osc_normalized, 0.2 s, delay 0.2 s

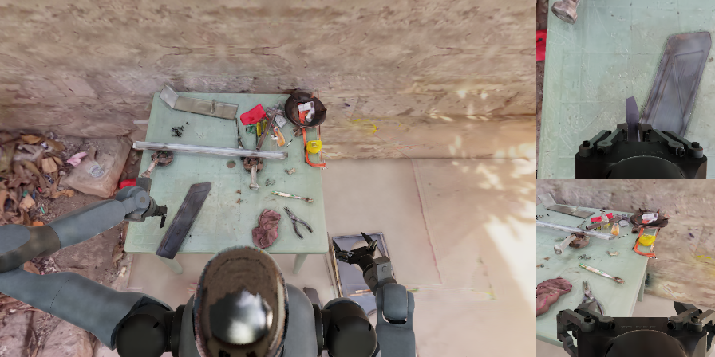R 305 -328 189, 79 22 -57, 27 -96 1, 103. L 430 355 80, 21 -3 -98, -2 -100 2, 16. Camera -24 -28 1287, 45 -2 -89, -1 -100 2

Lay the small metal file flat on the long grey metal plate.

[0.000, 0.000, 0.000, 0.000, 0.000, 0.000, -1.00, 0.233, -0.226, -0.043, -0.010, -0.010, -0.160, 1.00]
